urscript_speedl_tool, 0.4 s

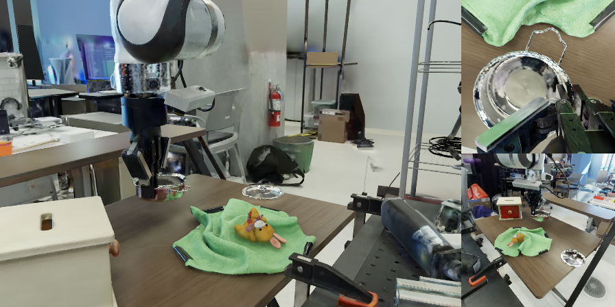R -141 229 664, 1 100 0, -24 0 -97, 9. Camera 315, 0 24 97, 100 0 0

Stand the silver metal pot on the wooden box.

speedl(in_tool([-0.019, 0.117, -0.122, 0.00, 0.00, 0.00]), a=5)
rq_move(255)
